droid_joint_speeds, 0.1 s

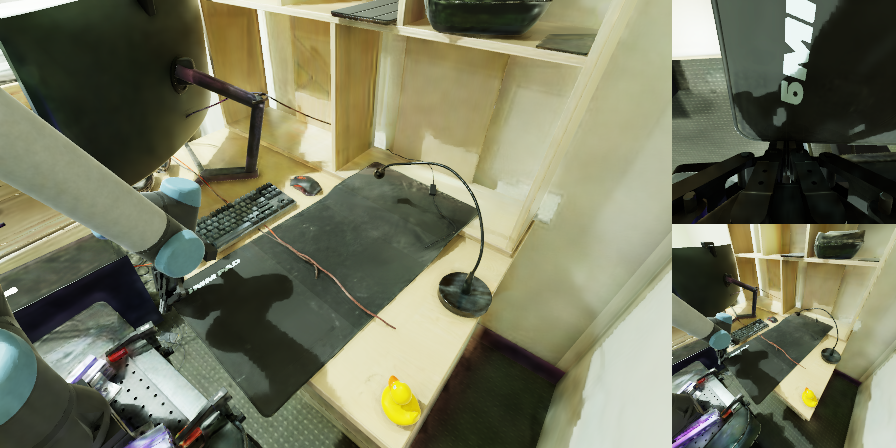R joints -181 -75 141 -131 -88 4, 262 136 3, -42 5 -91, -10 -99 0, 1. Camera 106 -467 668, 61 45 -65, 60 -80 0

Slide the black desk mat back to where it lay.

[-0.11, 0.02, -0.05, 0.03, -0.05, -0.10, 1.00]
